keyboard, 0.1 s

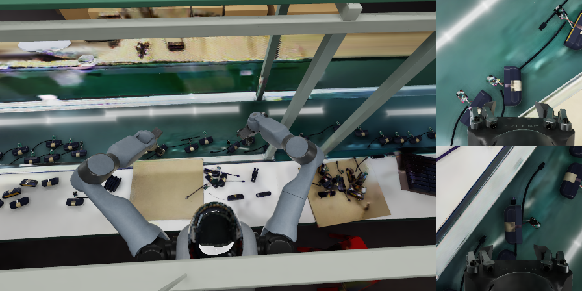R 159 1212 644, -16 98 15, -64 -22 74, 68. L -367 1221 580, -6 96 27, 82 20 -54, 67. Camera 1296, 1 89 45, 100 -1 0

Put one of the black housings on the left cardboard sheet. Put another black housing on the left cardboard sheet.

R> a2 w2 x1 L> d1 w1 x1
